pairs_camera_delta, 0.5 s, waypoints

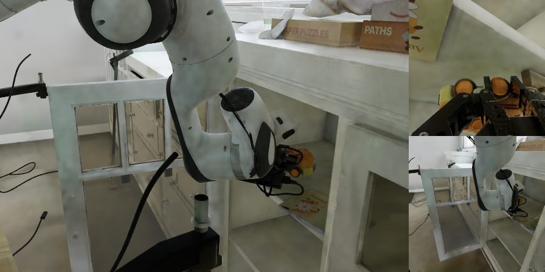R 196 92 1000, 39 49 78, -86 -12 50, 29. Camera 470, 0 -94 -33

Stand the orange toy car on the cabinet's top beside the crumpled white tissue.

position x=-144 y=-16 z=-97 rotation rx=-9.1 ry=+3.9 rz=+9.2 grip=-28
